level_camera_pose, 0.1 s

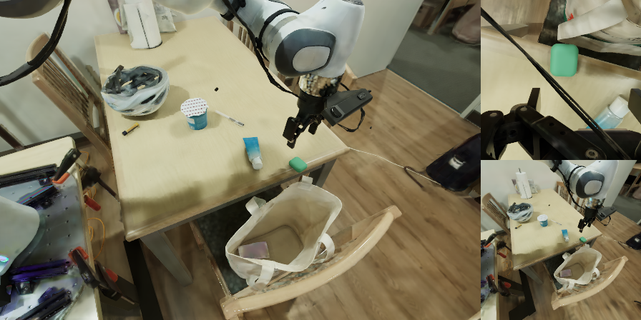R 176 480 463, -2 100 -4, -77 -4 -64, 88. Camera 605, 0 78 63, 100 -1 0
R544620366498600496423496436088

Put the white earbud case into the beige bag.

R547622368497600492422493437087
